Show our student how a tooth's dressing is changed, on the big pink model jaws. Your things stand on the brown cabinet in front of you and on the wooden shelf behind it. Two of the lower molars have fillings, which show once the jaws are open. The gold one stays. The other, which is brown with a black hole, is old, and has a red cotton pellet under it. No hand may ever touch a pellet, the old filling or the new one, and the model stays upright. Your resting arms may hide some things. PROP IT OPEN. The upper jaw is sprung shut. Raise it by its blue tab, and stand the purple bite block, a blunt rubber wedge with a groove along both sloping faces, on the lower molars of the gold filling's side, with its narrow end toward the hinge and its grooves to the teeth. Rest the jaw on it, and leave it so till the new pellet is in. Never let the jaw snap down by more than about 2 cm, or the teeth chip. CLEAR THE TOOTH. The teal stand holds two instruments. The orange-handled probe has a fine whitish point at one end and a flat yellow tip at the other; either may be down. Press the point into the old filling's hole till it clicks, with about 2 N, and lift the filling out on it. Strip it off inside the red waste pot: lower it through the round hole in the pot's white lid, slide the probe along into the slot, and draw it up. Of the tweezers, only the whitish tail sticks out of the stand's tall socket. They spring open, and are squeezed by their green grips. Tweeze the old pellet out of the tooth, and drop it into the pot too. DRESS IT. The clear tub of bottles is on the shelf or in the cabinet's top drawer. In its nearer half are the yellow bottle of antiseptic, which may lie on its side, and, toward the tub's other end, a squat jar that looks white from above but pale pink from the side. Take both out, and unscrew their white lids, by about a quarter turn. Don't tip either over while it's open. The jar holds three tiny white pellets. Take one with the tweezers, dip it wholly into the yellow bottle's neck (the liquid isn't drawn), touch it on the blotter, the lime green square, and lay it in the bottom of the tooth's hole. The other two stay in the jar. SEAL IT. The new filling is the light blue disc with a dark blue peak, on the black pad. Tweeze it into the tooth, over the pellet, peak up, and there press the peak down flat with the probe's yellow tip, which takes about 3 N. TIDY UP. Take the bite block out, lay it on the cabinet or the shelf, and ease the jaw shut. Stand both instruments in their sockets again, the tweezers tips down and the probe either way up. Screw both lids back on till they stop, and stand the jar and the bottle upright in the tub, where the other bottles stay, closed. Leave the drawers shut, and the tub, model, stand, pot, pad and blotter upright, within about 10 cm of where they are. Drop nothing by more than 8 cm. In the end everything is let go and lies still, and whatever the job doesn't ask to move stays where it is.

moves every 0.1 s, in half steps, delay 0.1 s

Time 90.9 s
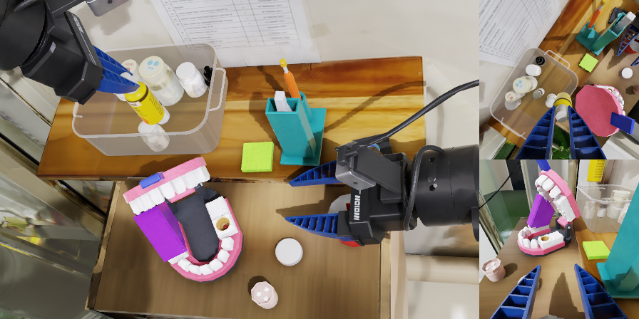C558 R467672325404526513514499599046e548629255 L426631353532593517547500412018e370576289

L552468465500536498490
L548474466500536498490
R498498502 L546482468500536500490e530484501
L548488468500536500490e532484500
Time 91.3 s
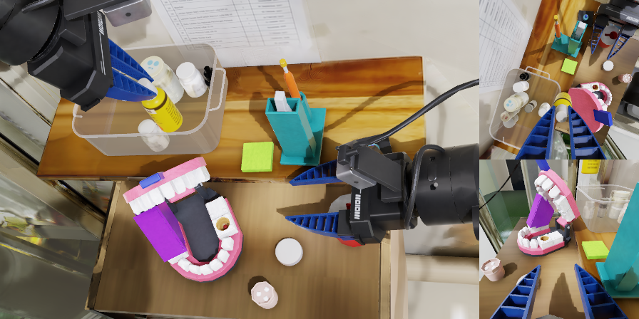C558 R467672326404526513514499599046e547629255 L435626346535593507522500402018e375575290

L543500470502534500490
L541508470500536500490
L543520470500536498490
L543528470500536498490
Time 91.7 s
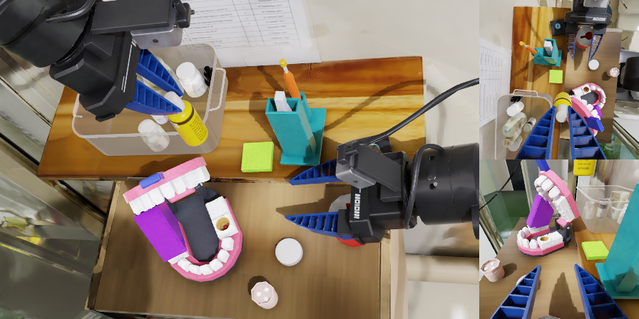C558 R467672326404526513514499599046e547630255 L444627340535594499495500400018e382574291

L537544470498534500490
L537552472498534500490
L523538483500522498490e514504503
L521538485500518498490e512502501
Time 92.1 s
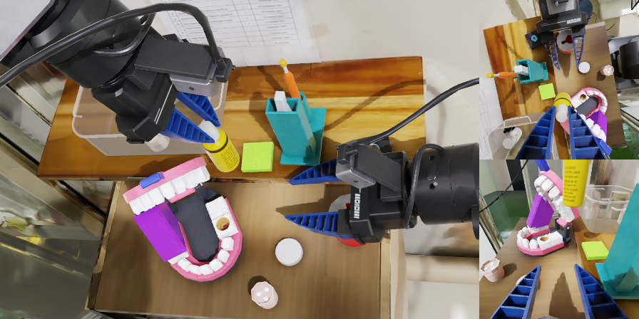C558 R467671326404526513514499599046e547630255 L451636334534593489471500404018e386579293

L519550483500524502490
L521550481498524502490
L521552483500522500490
L521554485500522498490
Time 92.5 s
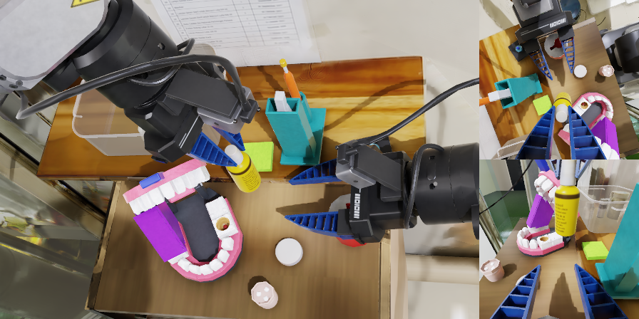C558 R467671326404526513514499599046e547630255 L455646331532593484455500410018e390581295

L521554481498522500490
L512528491500512500490
L508522496500508500490e512498499
L508526498502508500490e512500499
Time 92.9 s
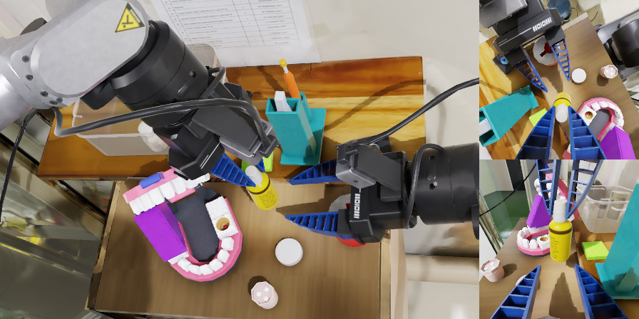C558 R467671326404526513514499599046e547630255 L459655328530593480444499417018e394586296

L506528496502506500490
L506522496500506500490
L504518496498506500490
L504514498
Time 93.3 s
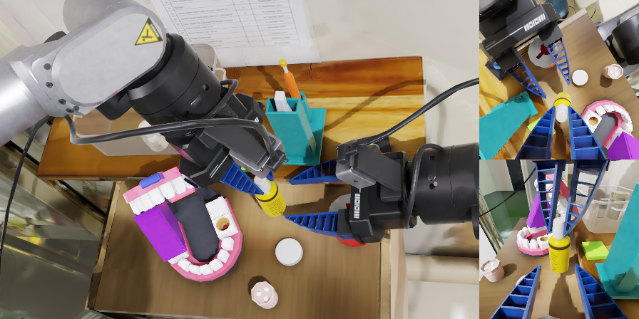C558 R467671326404526513514499599046e547630255 L460660327529593479441500420018e395587296

L502514498500504500490
L504512498e508494498
L504512498500504500490e508494498
L502508500
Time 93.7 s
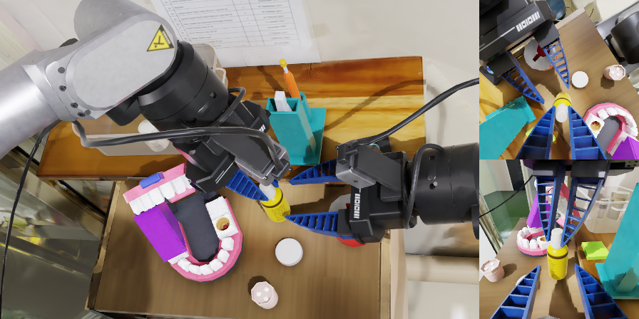C558 R467671326404526513514499599046e547630255 L461663326528593477438499421018e397588296

L502504500
hold
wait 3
R488504501 L500506500502500498490
R478508503 L500512502
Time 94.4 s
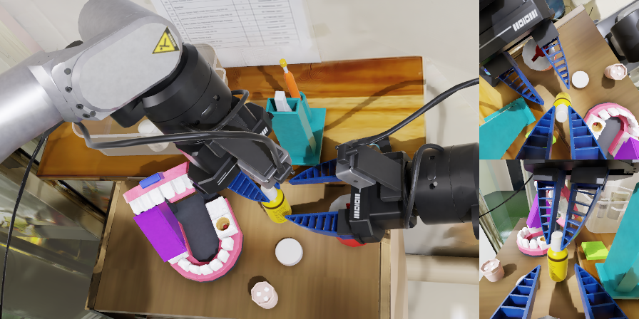C558 R467671326404526514514499599046e547630255 L461664326528593478437500422018e397588296

R476510501 L496512502500500498490
R486508499 L498506502
R490508498 L498504500
R488508501
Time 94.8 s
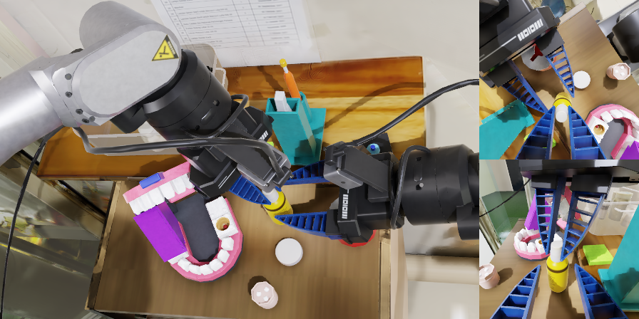C558 R463672327404525514514499599046e545631256 L461666326529593478437501422018e396589297

R486508499 L500502502
R488508501 L500502502
R488510501 L500504502
R490508500
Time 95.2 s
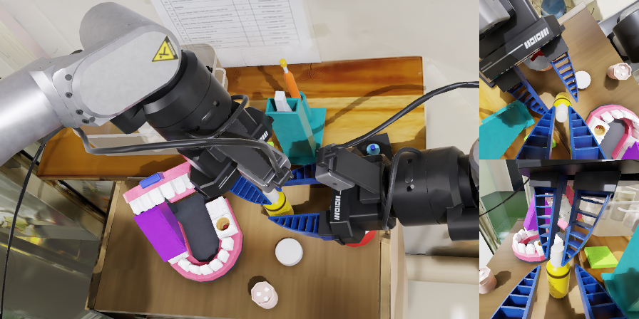C558 R461673327404525513514499599046e544631257 L461666327529593478437501422018e396589297

R496506500
R500504500
R500504498
R500504498
R500504498
hold
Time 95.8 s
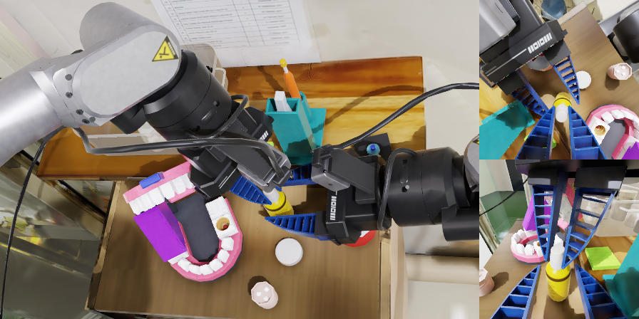C558 R460674327404526513514499599046e544632257 L461667327529593478438501422018e396589297

R500502498498500500460
R500502500500500500460
R500500500500498500468
R500500498500498500470
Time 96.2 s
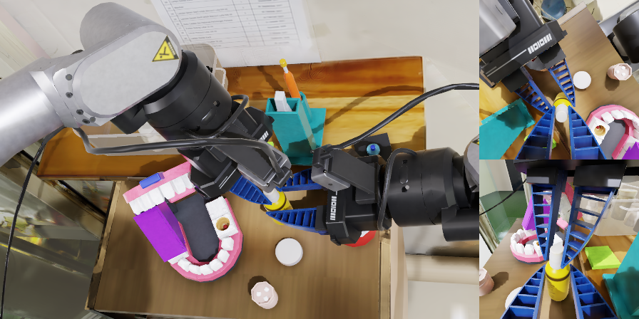C558 R460674327404526513514499599031e544632257 L461667327530593478438501422018e396589297

R500500498500500500470
R500500498500500500470
L500502500500484500490
L500502500500468500490
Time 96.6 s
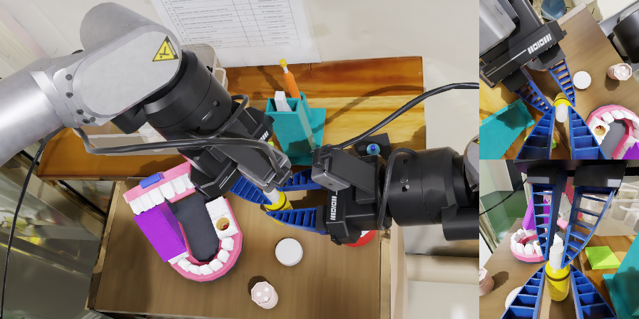C558 R460674327404526513514499599031e544632257 L461667327530593478440501420018e396589297

L498502500502466500490
L498502500502466500490
L498502500500464500490
L498502500500464500490
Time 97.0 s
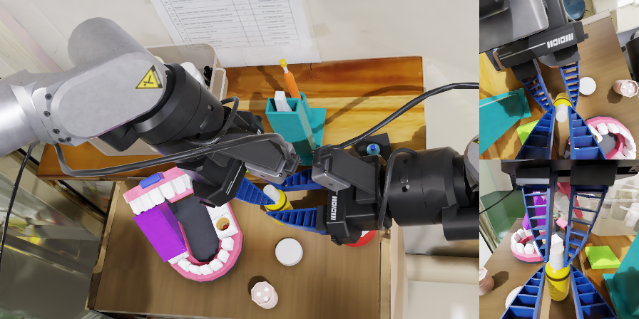C558 R460674327404526513514499599031e544632257 L461667326535593487463501407018e389585296

L498502500502466500490e474494495
L498502500502466502490e476496497
L498502498500466500490
L498502500500466500490
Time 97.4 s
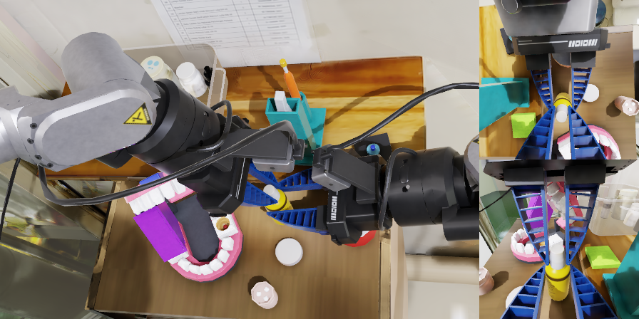C558 R460674327404526513514499599031e544632257 L462667326537593497489501401018e385582294

L498502500500464500490
L498502500500464502490
L498502498502466502490e488500499
L498502498502466502490e486508501
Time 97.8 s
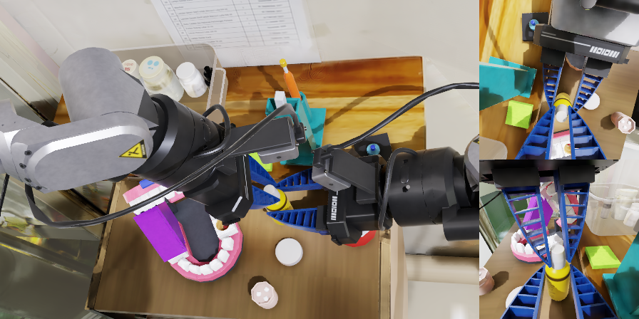C558 R460674327404526513514499599031e544632257 L462667327536593507517501401018e384578293

L498502498500466498490
L498502498500466500490
L498502500500466502490
L498502500500466502490e502508504
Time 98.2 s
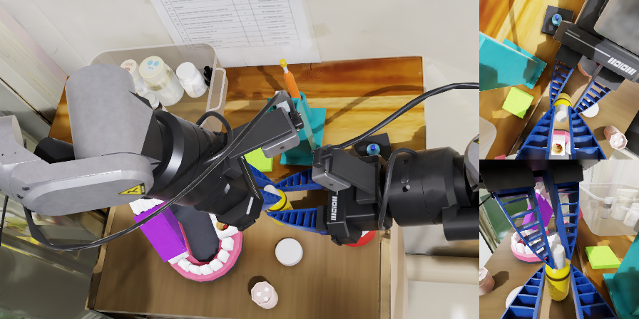C558 R460674327404526513513499599031e544632257 L462666327534593517543501410018e383577292

L498502500500466500490e498518506
L498504498500466500490
L498504498500464502490
L498504498500466502490e514508505
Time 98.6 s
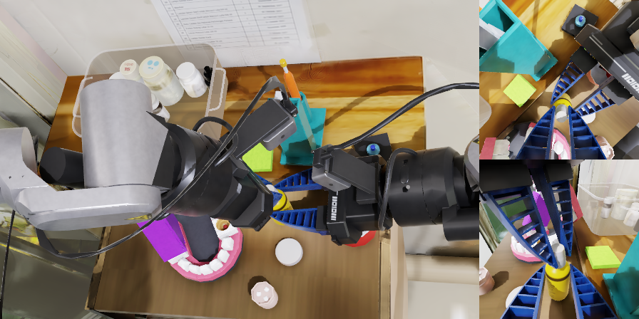C558 R460674327404526513513499599031e544632257 L462666327528593525565501424018e385577293

L498504500500466502490e510516507
L498506498500464500490
L498498498500480500490
L498490498
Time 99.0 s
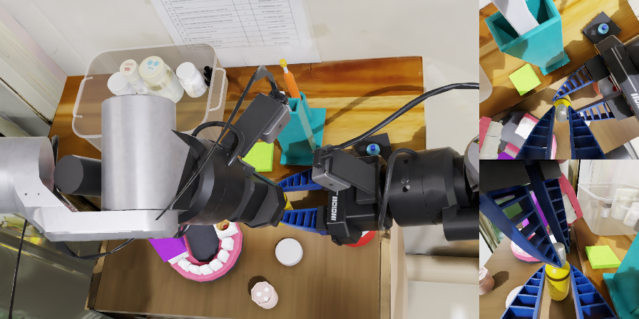C558 R460674327404526513514499599031e544632257 L462666327521593532582501443018e388578293

L498482498
L498476502e490504500
R502500506 L500472504e490506502
R502500506 L500478504
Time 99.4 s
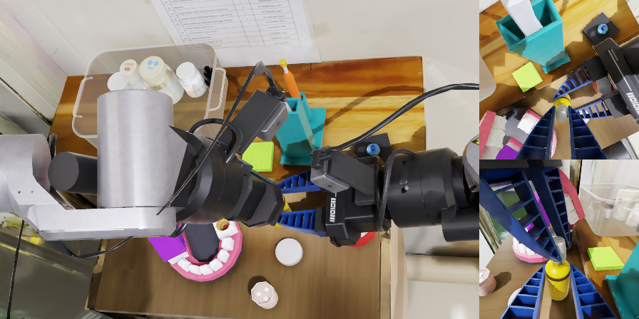C558 R459674326404526512513499599031e544632257 L462663326520593531582501443018e387577293

R502500504 L500480504
R502500504 L500480502
R502500504 L502478502
L502478502
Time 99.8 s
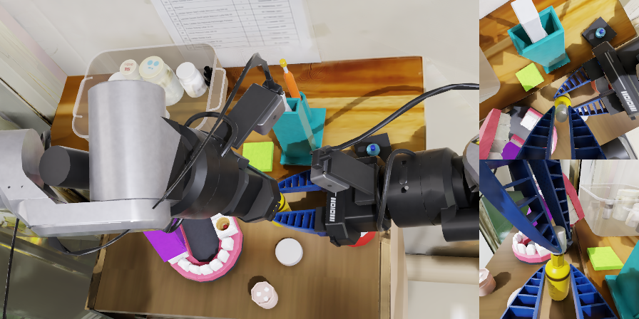C558 R459674326404526513513499599031e544632257 L462660326520593531582501443018e387577293

L500484502e496506502
L500490502e496510504
hold
hold
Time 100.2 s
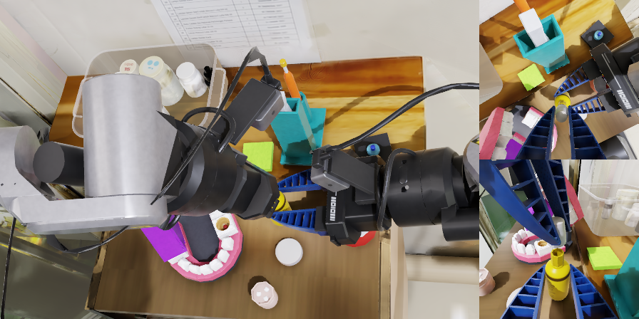C558 R460674327404526513513499599031e544632257 L462658326520593531582501443018e386578293

L500496502
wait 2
R500500500500500500520 L497496472500512500490
R500500500500500500520 L495496440500522500490
R500500500500500500516 L497496434500524500490
R526486495 L501508444500522500490
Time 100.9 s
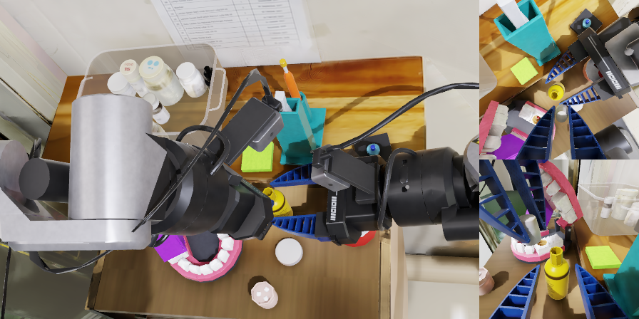C558 R460674327404526513513499599049e544631257 L461658319523593529576501435018e383577293

R554472491 L506522450500522500490e488518505
R566466491 L507530446500524500490e492526508
R540480492 L504520464500514500490
R512494495 L510532469500514500490
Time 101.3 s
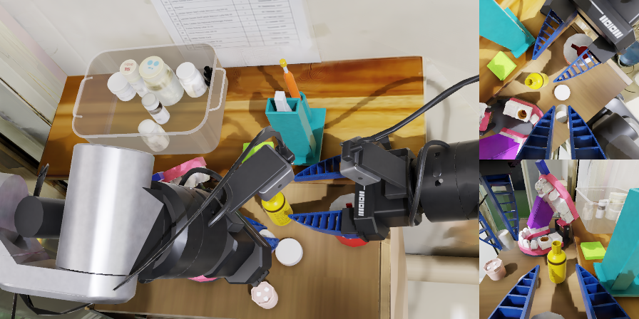C558 R469670326404526513514499599050e548628255 L461661309527593526566502424018e381580293

R500498496 L518548465500520500490
L516560455496524502490
L522558461498524500490
L528556467498524500490e523550515
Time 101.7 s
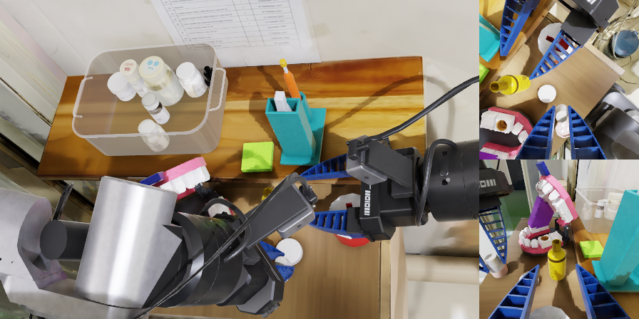C558 R470669326404526513514499599050e549628255 L465670302531592522554502416018e383584295

L525550471498522502490e523548513
L517530483498512500490
L520518495498508500490
L524516503500508500490
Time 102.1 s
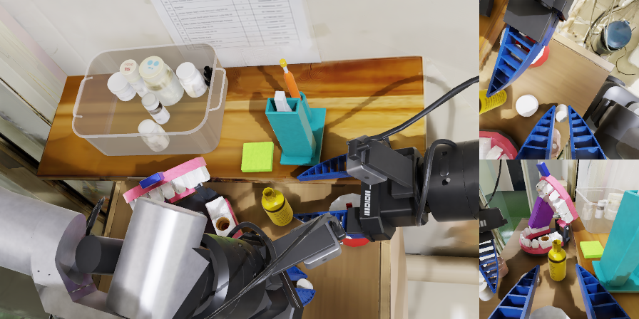C558 R470669325404526513513499599050e549628255 L470678298533593517542502409018e387591297

L524516501500508500490
L518514499498508502490
L514512499
L514510499500504500490
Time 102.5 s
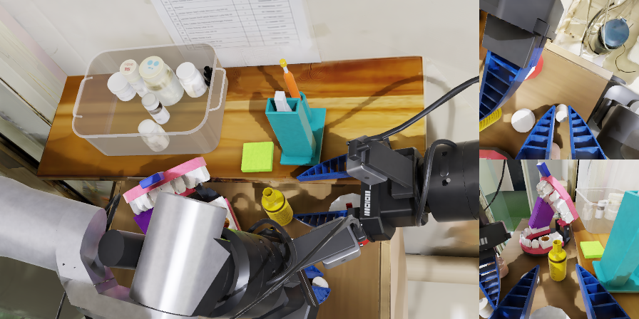C558 R470669325404526513513499599050e549628255 L475680299534593516538502407018e391593297

L508508498
L502512498
L500516498
L498518496
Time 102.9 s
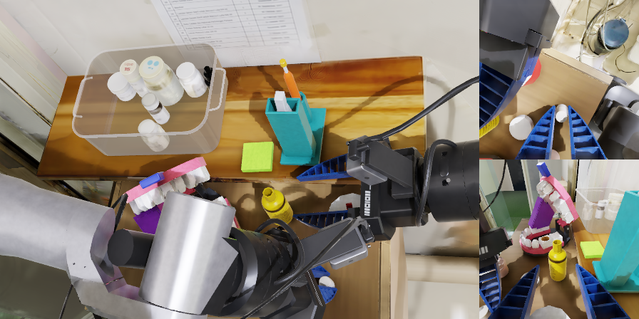C558 R470669325404526513513499599050e549628255 L476682299534593515536502407018e392594298

L500512498e498516502
L500506498e498512502
hold
hold
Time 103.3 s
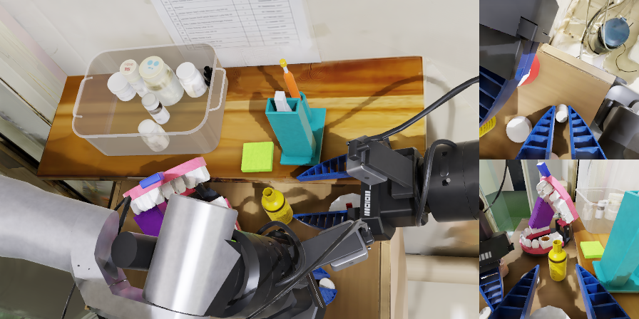C558 R470669325404526513513499599050e549628255 L476683299534593515536502407018e392596298

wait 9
L500502498498500500515
L500502498498500500515
L500502498500500500511
hold
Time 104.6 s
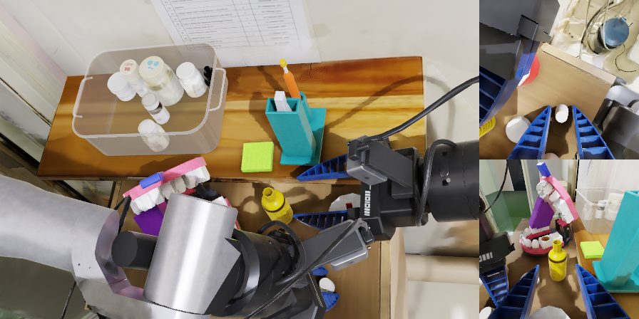C558 R470669325404526513513499599050e549628255 L476683299534593515536502407031e392596298

hold
hold
L490472495
L480446491
L475426511501510486500
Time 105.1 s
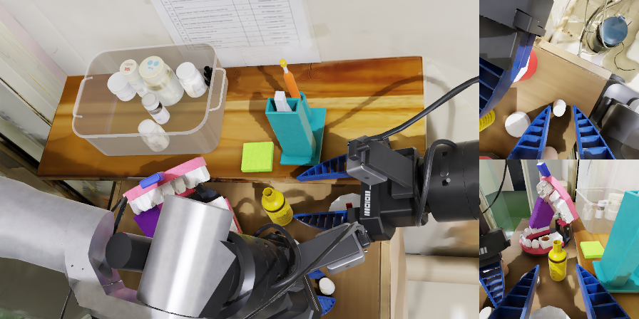C558 R470669325404526513513499599050e549628255 L474680298534593514536501407031e389595297

L467426526503520472500
L462420542502518468500
L466414544503520470500
L475406555503518472500
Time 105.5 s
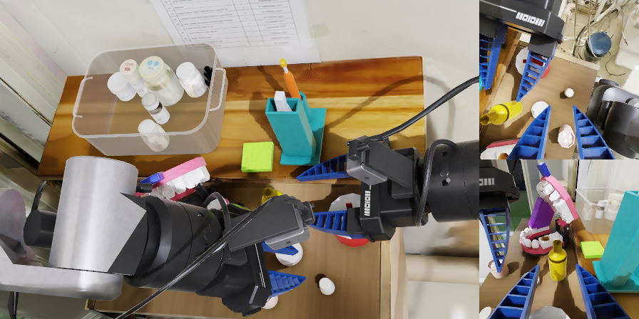C558 R470669325404526513513499599050e549628255 L468664303552585509521497402031e370590293

L479404563503516472500e436514471
L485402569503514472500e457522480
L485406571501512474500
L488412577501514476500
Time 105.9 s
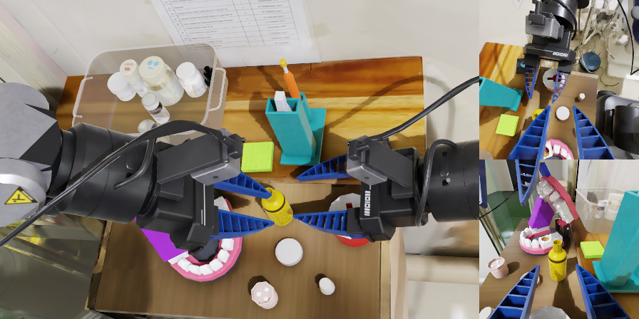C558 R470669325404526513513499599050e549628255 L464645315568573502506497400031e358592288

L488418583501516476500
L496452578501512478500
L502482576501508482500
L503500566499510486500
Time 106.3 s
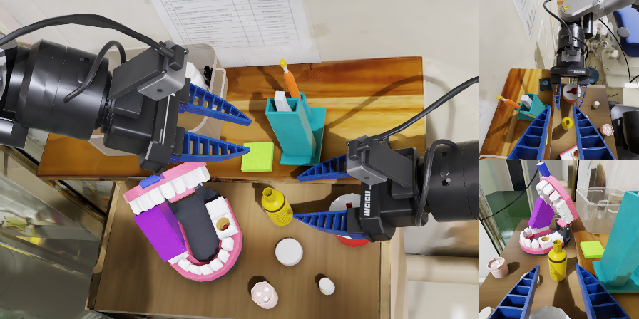C558 R470669325404526513513499599050e549628255 L462632331579561495494499400031e361597290

L502496542498506490500
L504508532498502494500
L506516532502502494500
L505518528500502494500
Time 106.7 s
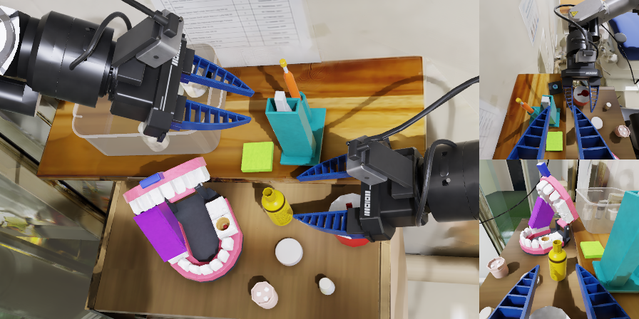C558 R470669325404526513513499599050e549628255 L463633340582556491490499401031e369601294

L503514522
L503510518500502498500
L503506514
L503504512500502498500
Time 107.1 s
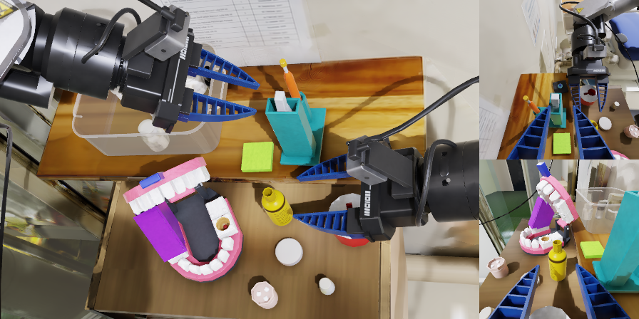C558 R470669325404526513513499599050e549628255 L464637345583554490488499401031e374604296

L503504512
L503504512500502496500
L505502512
L502502508
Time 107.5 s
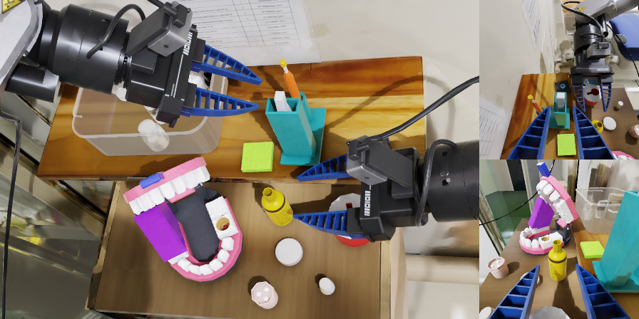C558 R470669325404526513513499599050e549628255 L464638347584553489487499401031e378605297

hold
hold
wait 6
L514506497
L524512495
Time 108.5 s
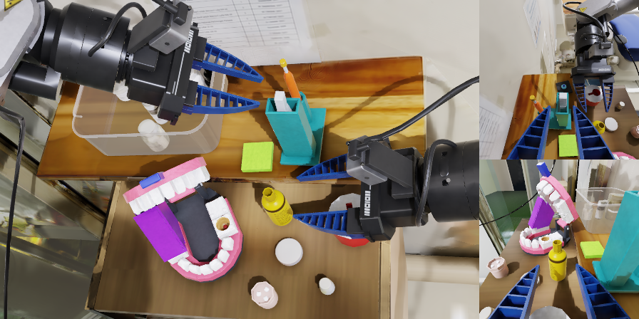C558 R470669325404526513513499599050e549628255 L465638348584552489487499401031e380605297

L524514491
L510512496
L508512498
L510512500
